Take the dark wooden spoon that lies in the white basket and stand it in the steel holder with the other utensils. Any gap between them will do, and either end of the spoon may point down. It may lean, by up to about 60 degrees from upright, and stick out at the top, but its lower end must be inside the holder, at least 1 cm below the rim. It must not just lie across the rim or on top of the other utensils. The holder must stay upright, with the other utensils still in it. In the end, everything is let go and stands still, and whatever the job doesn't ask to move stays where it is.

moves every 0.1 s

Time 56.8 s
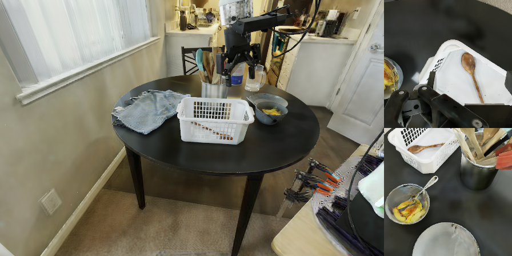C534 R541554389521597491411515456088e623447334

R497502503500499500495
R495505506499498500495
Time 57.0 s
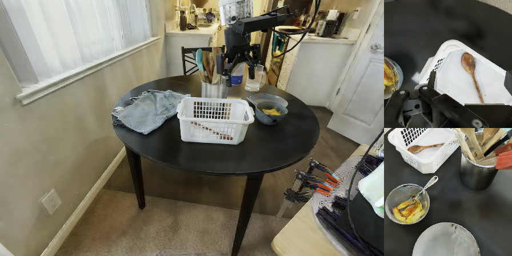C534 R541554389521597491411515456084e623447334

R488513513499494501481
R481521520498491501485
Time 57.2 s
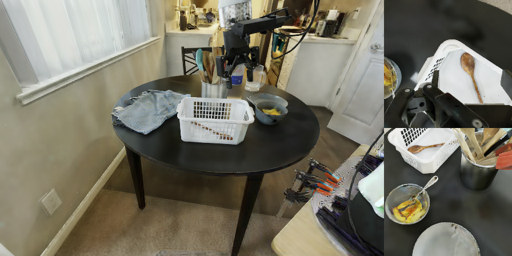C534 R541556389521597490412514455079e622448335

R477530526497488501468
R474536530497487501478
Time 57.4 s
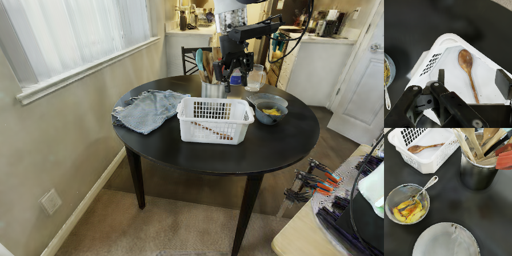C534 R538560392521597491415513450064e619449339

R475536529497487501480
R477538528496487501477
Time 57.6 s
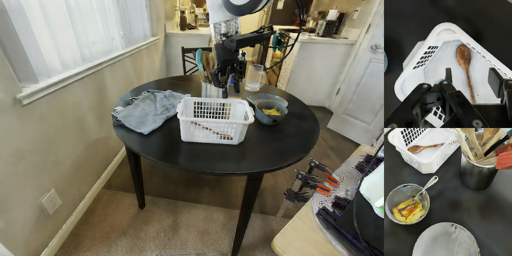C534 R536565394521597490417512446051e616450343

R479537525496487501486
R481534524497488501490
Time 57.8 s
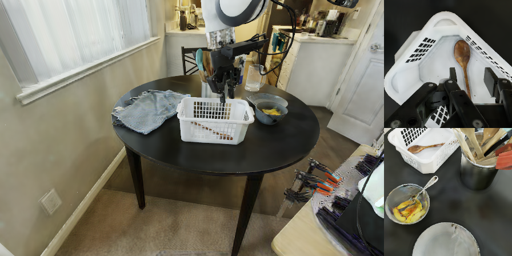C534 R533572398521597489421510439039e611453349

R484525520498491501500
R487521517499492501500
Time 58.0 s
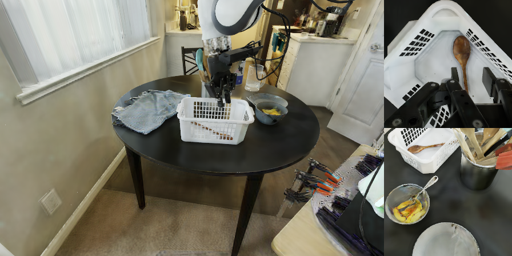C534 R531577399521597488424509436037e609456352

R489517515499492501500
R490515514499493501500
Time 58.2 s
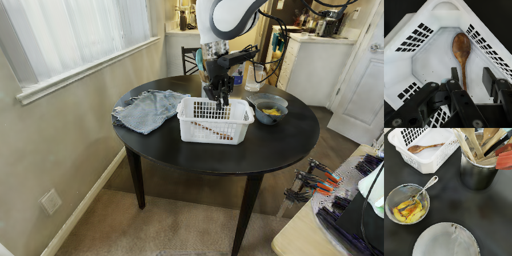C534 R531579400522597488425509434037e607457353

R491513513500494501500
R492511513500495501500
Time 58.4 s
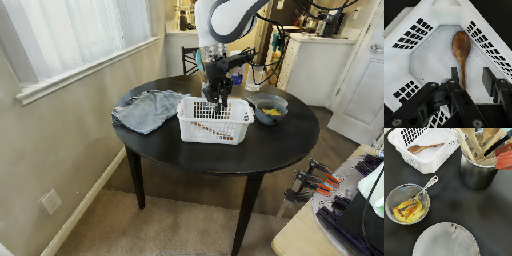C534 R530581401522597488427508433037e606458355

R493509512500495501500
R494508512500495501500
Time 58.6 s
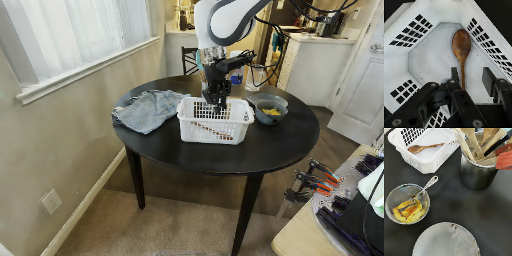C534 R529583401522597488428508431037e605459356

R494508512500495501500
R494509511500496501500
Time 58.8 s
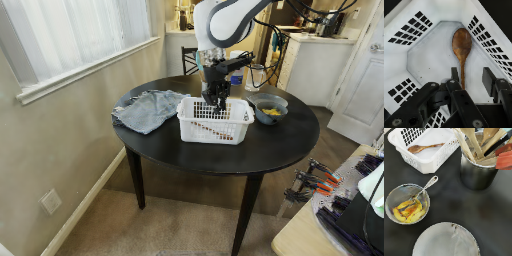C534 R529585402522597488429507430037e605459357

R495506511500496501500
R495504510500497501500
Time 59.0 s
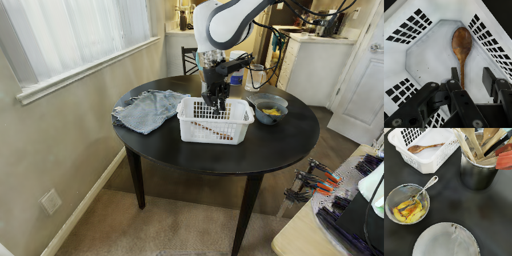C534 R529586402522597488430507429037e604460358

R496501510
R496499510
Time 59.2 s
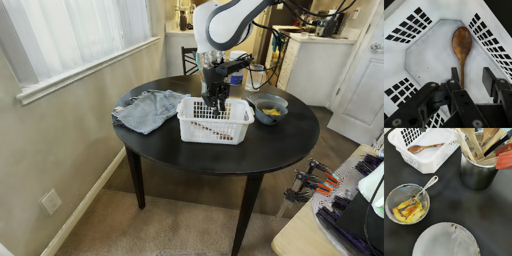C534 R529586402522597488430507429037e604460358

R496499509
R496499509
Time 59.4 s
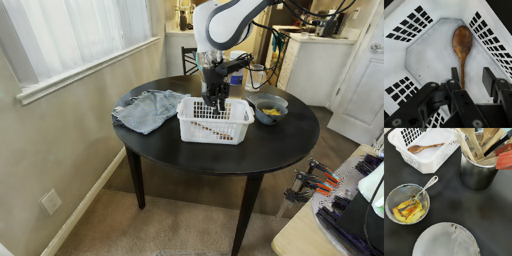C534 R528586403522597488430507428037e604460358

R497500507
R498500505
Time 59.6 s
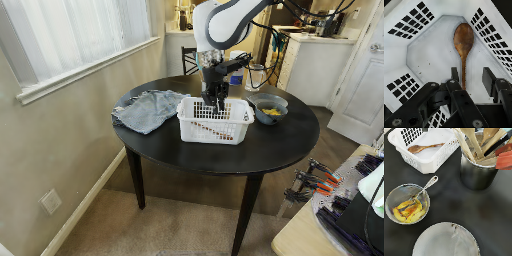C534 R528586404521597488431507428037e604461358

R499501502
hold
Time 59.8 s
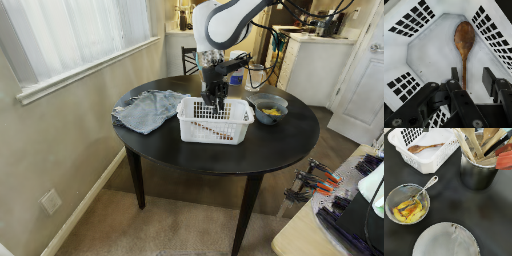C534 R528586404521597488431507428037e604461359

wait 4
R500505499
R500510499
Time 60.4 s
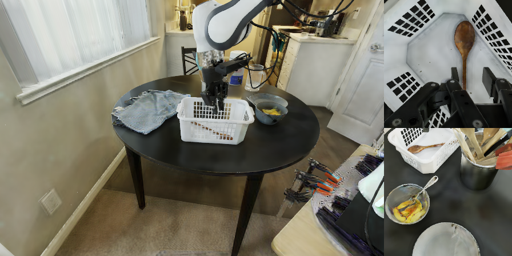C534 R528586404521597489431506428037e603461359

R499525500
R499538500500499500500
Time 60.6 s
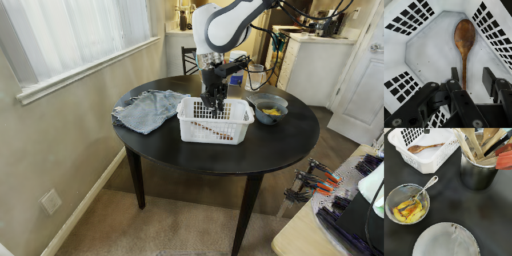C534 R527589405521597489432506427037e603462360

R500535499
R501536498
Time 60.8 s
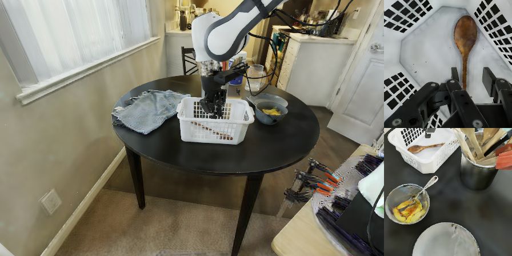C534 R527595405521597488432506426037e601464362

R502532498
R501529499
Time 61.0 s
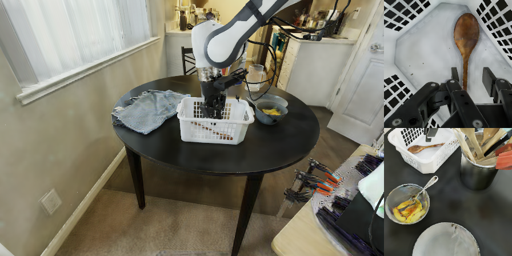C534 R527600405521597488433505426037e599466364

R501524499
R501520499
